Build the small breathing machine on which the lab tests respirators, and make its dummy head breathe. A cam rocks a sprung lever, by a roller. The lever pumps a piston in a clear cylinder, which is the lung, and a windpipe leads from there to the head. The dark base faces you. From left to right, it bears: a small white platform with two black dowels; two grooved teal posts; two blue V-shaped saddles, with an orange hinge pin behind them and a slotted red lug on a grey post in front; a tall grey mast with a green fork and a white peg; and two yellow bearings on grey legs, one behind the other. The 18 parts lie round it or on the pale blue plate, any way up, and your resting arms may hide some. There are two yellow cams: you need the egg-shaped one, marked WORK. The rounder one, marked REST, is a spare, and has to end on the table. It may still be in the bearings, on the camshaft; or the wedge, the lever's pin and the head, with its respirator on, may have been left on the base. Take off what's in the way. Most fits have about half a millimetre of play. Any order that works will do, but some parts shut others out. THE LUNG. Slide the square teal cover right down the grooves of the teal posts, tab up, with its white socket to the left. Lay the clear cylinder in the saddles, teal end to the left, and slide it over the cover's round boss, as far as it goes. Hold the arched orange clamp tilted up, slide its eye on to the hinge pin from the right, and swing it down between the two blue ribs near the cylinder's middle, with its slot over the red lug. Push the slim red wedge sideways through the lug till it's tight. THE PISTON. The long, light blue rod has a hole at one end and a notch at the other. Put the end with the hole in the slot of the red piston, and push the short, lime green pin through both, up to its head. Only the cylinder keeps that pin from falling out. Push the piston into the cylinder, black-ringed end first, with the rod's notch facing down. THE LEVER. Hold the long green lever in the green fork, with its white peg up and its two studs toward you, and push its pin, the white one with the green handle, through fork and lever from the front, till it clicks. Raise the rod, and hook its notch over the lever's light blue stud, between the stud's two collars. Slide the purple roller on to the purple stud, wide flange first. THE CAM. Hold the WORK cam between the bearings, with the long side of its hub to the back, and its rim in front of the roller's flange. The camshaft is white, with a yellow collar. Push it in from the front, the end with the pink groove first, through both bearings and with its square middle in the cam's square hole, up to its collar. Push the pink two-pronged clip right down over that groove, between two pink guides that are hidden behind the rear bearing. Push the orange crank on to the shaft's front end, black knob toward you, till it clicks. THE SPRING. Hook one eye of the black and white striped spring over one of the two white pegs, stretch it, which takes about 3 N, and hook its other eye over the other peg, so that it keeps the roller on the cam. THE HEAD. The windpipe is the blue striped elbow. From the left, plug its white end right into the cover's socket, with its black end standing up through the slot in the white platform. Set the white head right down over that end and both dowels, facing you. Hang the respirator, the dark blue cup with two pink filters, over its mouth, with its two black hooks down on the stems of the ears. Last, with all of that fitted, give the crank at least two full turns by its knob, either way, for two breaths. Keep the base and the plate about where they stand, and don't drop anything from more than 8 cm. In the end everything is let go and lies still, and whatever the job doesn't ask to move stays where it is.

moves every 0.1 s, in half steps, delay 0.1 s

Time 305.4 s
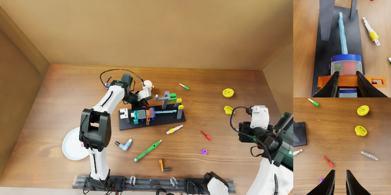C561 R597649302508578562600494494016 L503695344574567491510476403022

L479500496491492505490
L476502499492492506490
L473502498492492506490
L472504500492490506490
L472504500492490506490
L472504500491490507490
L477502500492490506490
L484500500494492505490
L487498500494492502490
L487498500494492502490
L487498500494492502490
L487498500494492502490
L486498498494492502490
L486498498492492503490
L486498498492492503490
L487498500495494504490
L487498500495494504490
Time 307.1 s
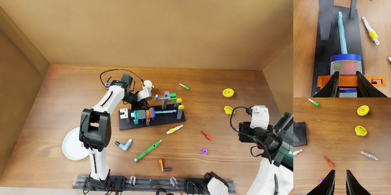C561 R597649302508578562600494494016 L503695344573567491510476403022

L487498500495494504490
L490498500497496502490
L492498499
L494498499
L496500501
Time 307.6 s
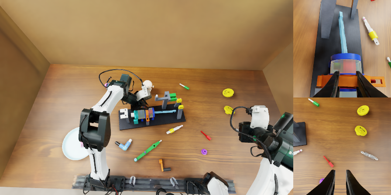C561 R597649302508578562600494494016 L502695344574567491512474404021

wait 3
L500500497504500505490
L500502497507502505490
L503502495507502505490
L505502493508502504490
L507504492508502504490
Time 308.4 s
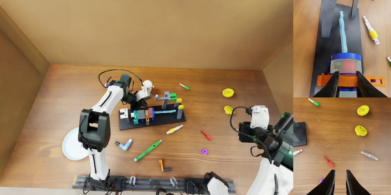C561 R597649302508578562600494494016 L501695344573568492513475404021

L507502492508504504490
L507502492508504504490
L507502492507504502490
L507502492507504502490
L507502492507502502490
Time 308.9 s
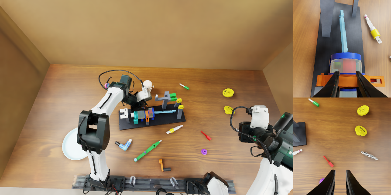C561 R597649302508578562600494494016 L501695343572569494513478403021

L503502495508502501490
L498502497507500499490
hold
L499502498506500501490
L499502498506500501490
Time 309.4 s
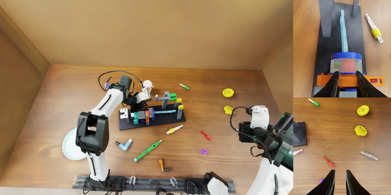C561 R597649302508578562600494494016 L501696343572569496513481403021

L500502497506500501490
L500502497508502501490
L500502497508502501490
L500502497507502502490
L500502497507502502490
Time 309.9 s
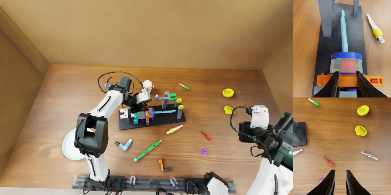C561 R597649302508578562600494494016 L501696343572569499514484402021

L500502497507502502490
hold
hold
hold
hold
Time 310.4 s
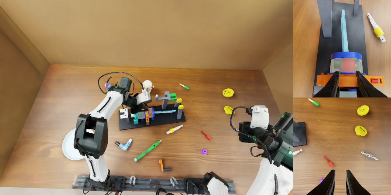C561 R597649302508578562600494494016 L501696342572570500514486402021

hold
L500502497507502502490
L503502495507502502490
L506502495507504502490
L506502495507504502490
L508502494506504501490
L507502492506504501490
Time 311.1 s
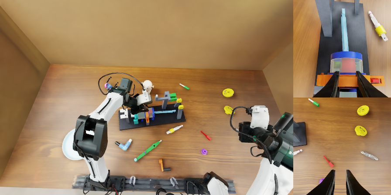C561 R597649302508578562600494494016 L502696342571571502514490401021

L508502494506504501490
L508502494506504501490
L507502492506504501490
L503502495504502499490
L499500498504500499490
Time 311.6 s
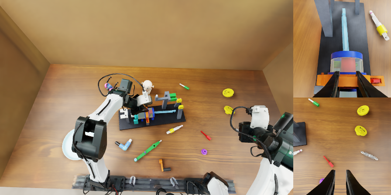C561 R597649302508578562600494494016 L501697342571571504514492401021

L499500498504500499490
L500502497504500499490
L500500497504500499490
L500500497504500499490
L500500497504500499490
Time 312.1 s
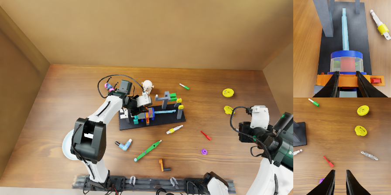C561 R597649302508578562600494494016 L501697341571570507514495401021

L500502497506502501490
hold
hold
hold
hold
hold
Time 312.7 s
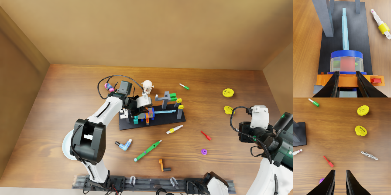C561 R597649302508578562600494494016 L501697341570571508514497401021

hold
R489526512495500509500 L502500499503500500514
R475552523490500516500 L502500499503500500513
R475556523489502519500 L504494502502502496509
R466562522487508523500 L506472508503504490500
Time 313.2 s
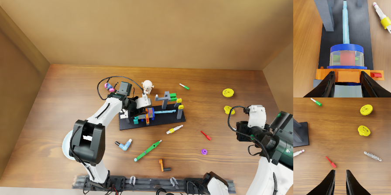C561 R595652304504579561600498495016 L500699340567574509515499401033

R459566525486512524500 L500454516507504489500
R459562520486512524500 L496446524511502488500
R457562514483516524522 L496440524513502487500
R452564513481518525522 L498430520513504484500
R447566514481518525511 L496424518513504484500
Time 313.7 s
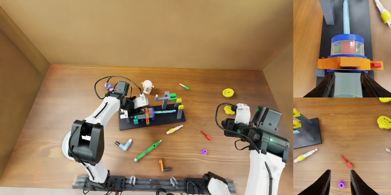C561 R585664309492584554599514493037 L495698340565576508516497401033

R445566511479520525500 L484426512512494486500
R439566507476520524500 L472434507508486488500
R441562503477520523500 L466444499503480490500
R442560500475522520500 L458446485498476491500
R439558497475522520500 L454442480497472492500
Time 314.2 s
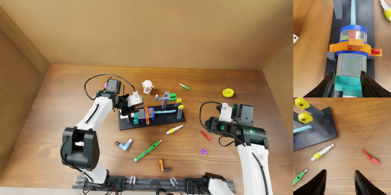C561 R572674311482587545595528485037 L487692340563576515523500403033

R441558496474522518500 L452432482500470490500
R440558492472524517500 L454424483503470490500
R436556490471524515500 L453428476503468490500
R439552490472522512500 L459434477501470492500
R436550487470524511500 L460438475501470492500
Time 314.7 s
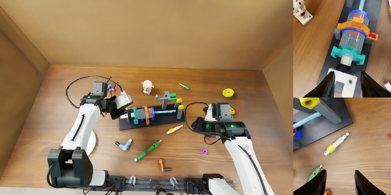C561 R558683311473590533589537472037 L473682335555579527543501410033

R434548484467524510500 L461440477501470492500
R434546481469522509500 L463444476503470490500
R430536489473524508500 L464432480505468491500
R425524493475524507500 L465424485510468490500
R426518497478524507500 L467418490513470490500
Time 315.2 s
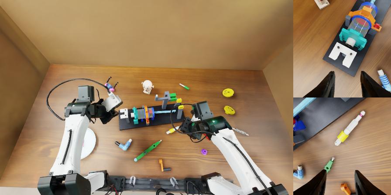C561 R543690308469593519583536457037 L461674328546581537561502421033

R423516497478524505500 L468420489513470490500
R421516494477524503500 L468422489511470491500
R422520488476524501500 L470426488511470491500
R424522484476526499500 L471428490512470493500
R421522478475526497500 L471430490514470492500
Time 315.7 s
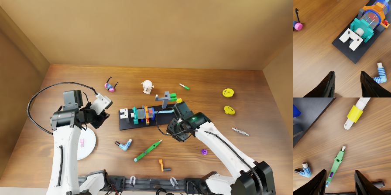C561 R528696305469595505577528443037 L451666322535582546576504435033

R420522477476526496500 L471430490514470492500
R424524468475526494500 L471430490513468490500
R426524462474526490500 L473430491513468490500
R431522461476526489500 L475432491514470492500
R440522456476530486500 L468430489515466493500
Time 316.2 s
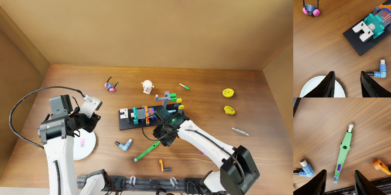C561 R512702297474596491570513430037 L441659316521582553589506455033

R447522453478532482500 L463428486515460493500
R461532464484526487500 L460426485517458492500
R472538481494518492500 L466432489517462492500
R485538491499512496500 L475440494517468492500
R497532487497506492500 L482454496514474492500
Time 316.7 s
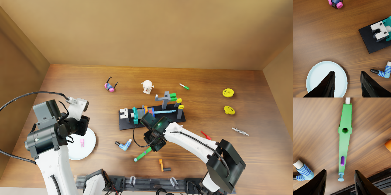C561 R504706292477596486561504421037 L432653311507581558597508478033

R506526485495504491500 L486464498513478490500
R506520488497502492500 L490470500513480490500
R507516489498500494500 L494472502513484490500
R507516489498500494500 L497472502514488492500
R507516489498500494500 L497472502512488493500
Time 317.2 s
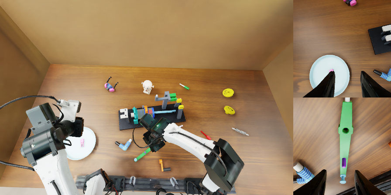C561 R503708291477596486559502419037 L427651308498581559599508493033

R504514492 L498472504512490493500
R502510496 L498474504512490493500
R502506499 L503474508512494493500
L509474508512498493500
L512476511514500492500
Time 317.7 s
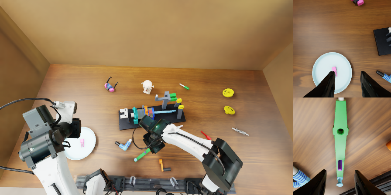C561 R504710290479596484559500419037 L425651307493581559600508500033

L512476511514500492500
L513476513512502493500
L514478514511502491500
L513478513512502493500
L513478513511504494500
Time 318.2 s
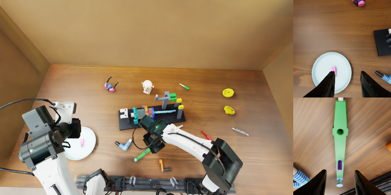C561 R504710290479596484559500419037 L425650306493580560600507502033

L510482510509504495500
L507486505506504498500
L502494503
hold
hold
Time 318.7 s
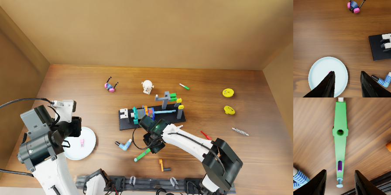C561 R504710290479597485559500419037 L427648308497577563600504500033

hold
hold
R496518498
R495534497
R498530494
R501530494
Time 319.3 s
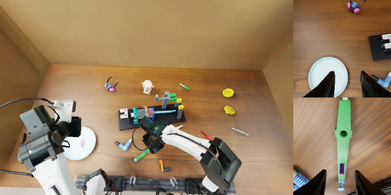C561 R503714290479597485559500420037 L426648308497577563600504500033

R496526498
R498522497
R499522496
R499518498
R499518498
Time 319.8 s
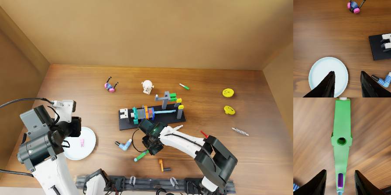C561 R502718289478597485559501420037 L426648308497577563600504500033

R500516497
R498516497
R499514498
R499512498
R497512500
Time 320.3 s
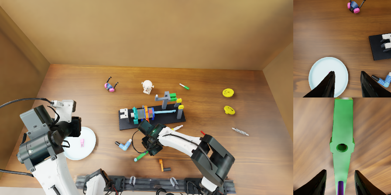C561 R502721289479597485559501420037 L426648308497577563600504500033

R497508500500500500492
R500506497500500500492
R502502499500500500495
hold
hold
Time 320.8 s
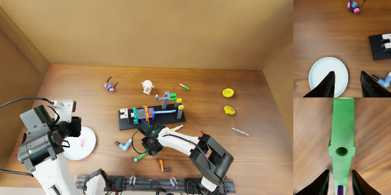C561 R501723289479597485559501420030 L426648308497577563600504500033

hold
R500498500500500500493
R500498500500500500493
hold
hold
hold
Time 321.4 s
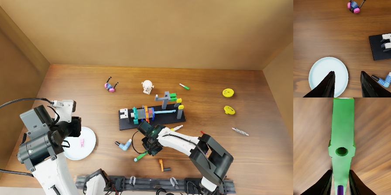C561 R501723289479597485559501420023 L426648308497577563600505500033

hold
R498498501500500500484
R498498501500500500484
R498498501500500500491
R498498501500500500491
R498498501500500500491
hold
R497498502
R497498502
R497498502
R497498502
R497498502
R497498502
R497498502
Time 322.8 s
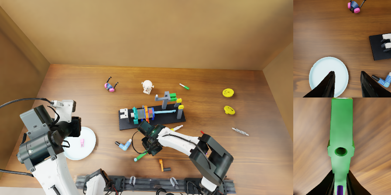C561 R501722289479597485559501420016 L426648308496577563600505500033

hold
hold
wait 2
R494472505504500505490
R486444511506500508490
R478418517510500513490
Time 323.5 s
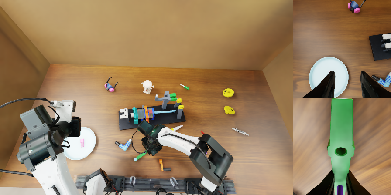C561 R501721289479597485559500420016 L426648308496577563600505500033

R482398519520492515490 L517506512496510495500
R494390518524486514490 L536512523495522491500
R500418513520486509490 L537510521495522491500
R506426513526478507490 L558510518496530485500
R516426513531470504490 L575508514496536482500
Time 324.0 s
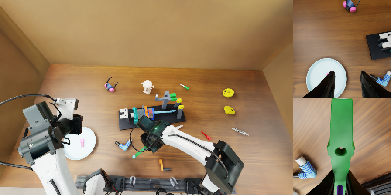C561 R500706292476597492563509423016 L429650311503580560600501493033

R521420514538464503490 L594504509498544478495
R519416521543462506490 L605504506497548474495
R526432517542460502490 L607502502496548472500
R534446514540460496490 L610498500495550471500
R540458509537460491490 L608494498496548470500
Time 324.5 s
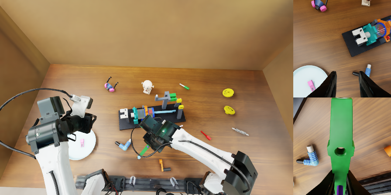C561 R505693293476597507577523441016 L445652312528580553594488468029

R546466507536460487490 L607492497496548470500
R548466506537460486490 L607490494495548468500
R546466507537462486490 L607488494492548468500
R547462508539462485490 L609484495491548466500
R547460508538462483490 L607482497491548466500
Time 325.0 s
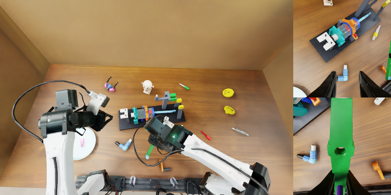C561 R510686295478595521588529463016 L461652313551577538580473447029

R551458506538462480490 L607480497491546466500
R549458507538464480490 L609480495488546466500
R552456507539464479490 L610480497487544467500
R553458506538466477490 L608482498485544466500
R544474504528474480490 L582484494489532473500
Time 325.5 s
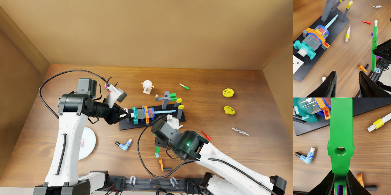C561 R518676296479590538596527489016 L480650316571569515558456431029

R537484504522478480490 L581486492489530473500
R535490505520480477490 L588484492486532473500
R529492505518482481490 L581486492486530476500
R528486503519484485490 L583492493483530475500
R528482500517486486490 L585492488484528477500
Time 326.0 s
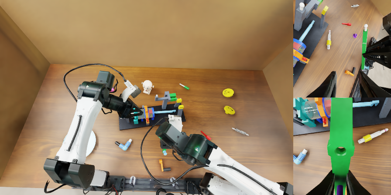C561 R523671298483586547598517504016 L496651318580560495537444426029

R529484498516488488490 L584490487486528476500
R523492500511492491490 L573484480485524478500
R517496499508494494490 L563476476488520479500
R513500497505496496490 L554472472491518479500
R512502498505498496490 L541476475492514483500
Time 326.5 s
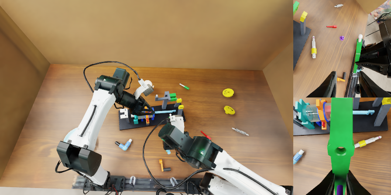C561 R525669298484585551599513510016 L508649317583552481522437425029

R512502498 L537488479492510486500
R512502498 L534496481493508491500
R509502498 L534502478491506492500
R504504499 L531506478488506494500
R502504499 L527510473485504494500
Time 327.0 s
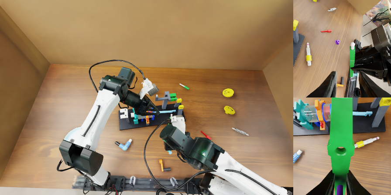C561 R526669297485584552599511510016 L512648317585549480518438423029

L527510473486504496500
L523510471486504496500
L518502471486504496500
L512500470489504496500
L510496471489504496500
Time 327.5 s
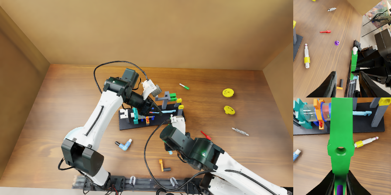C561 R526669297485584552599511510016 L515650317585549479518437425029

L510496471491506495500
L510496471491506495500
L510496471491506495500
L506494475493504495500
L502494483495502497500
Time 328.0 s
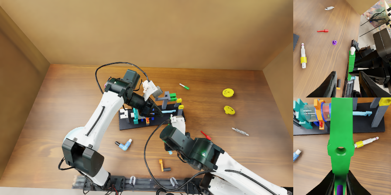C561 R526669297485584552599511510016 L516651314585547476516434426029

L500494490
L502498496
hold
hold
hold
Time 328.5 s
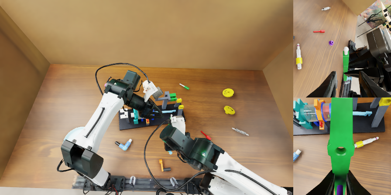C561 R526669297485584552599511510016 L516650313586546475514433427029

hold
L513500490504500499500
L524500479509498498500
L531502478507498499500
L529508482
L516514498497494505500
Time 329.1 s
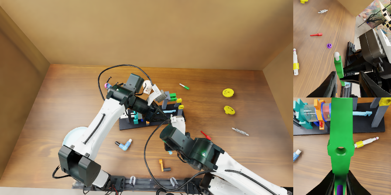C561 R526669297485584552599511510016 L521649310587544476511437423029

L514520502495494507500
L514518504498494507500
L511512504499496506500
L508514507499496506500
L506516511501496504500
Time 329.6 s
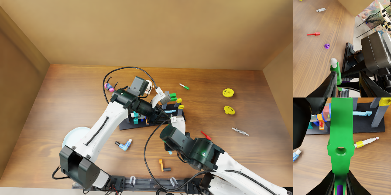C561 R526669297485584552599511510016 L524651308587544475512434426029

L509520511499496506500
L509522511499498506500
L510526513498498507500
L510528513498498507500
L510528513499498506492
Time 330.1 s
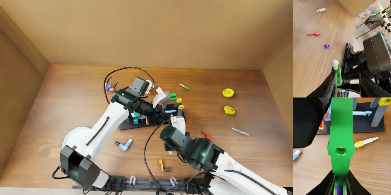C561 R526669297486584553599511510016 L525652308587543475513433427029

L510528513499498506492
L507526509498500507500
L508522507497500505500
L509522508
L508522507498500507500
L508522507498500507494
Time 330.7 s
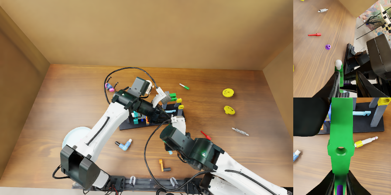C561 R527669297486584552599510509016 L526653309587544476514433427022

R496496501 L506520508499500506494
R494494502 L505514506
R492492503 L504510505
R492492503 L504510505
R492492503 L504510505
R492492503 L504510505502500503484
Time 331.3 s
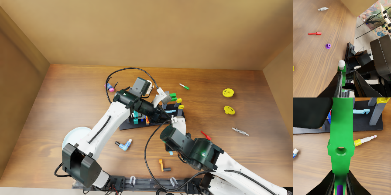C561 R527670297487585552599510509016 L526654309586544475514432428016

R492492503 L504510505502500503484
R492492503 L505502496
R494492502 L504504499
R494492502 L503504500
R494492502 L503504500
R494492502 L503504500
R494492502 L504502499
R494492502 L503502500
R495492504 L503502500
R495492504 L503502500
R494492502 L503502500
R494492502 L503502500
R494492502 L503502500
R494492502 L502502499
R494492502 L502502499
R494492502 L503502498
R494492502 L503502500
R494492502 L502502499
R494492502 L503502500500502500528
R494492502 L504502499500502500528
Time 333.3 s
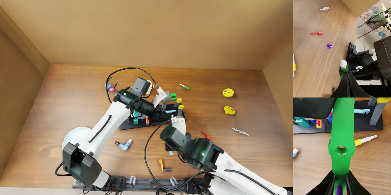C561 R527670297487585551599510509016 L526655310586544475514432428010

R494492502 L503504500501500502518
R496492501 L501506502
R496492501 L501506502
R496492501 L501506502
R496492501 L488490514506498501500
R496492501 L477472526509496498500
R496492501 L470468529510498497500
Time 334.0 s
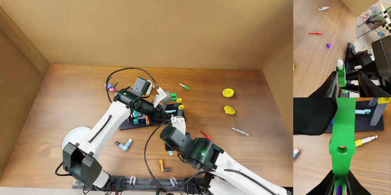C561 R526669297485584552599511510016 L525654310586545475515432429027

R502498499 L464470529512498496500
R518518494494504492490 L463468527512498493500
R527530492491508492490 L460456530517496489500
R522528493492508493490 L464452526518496488500
R519526495493508495490 L473456521516498488500
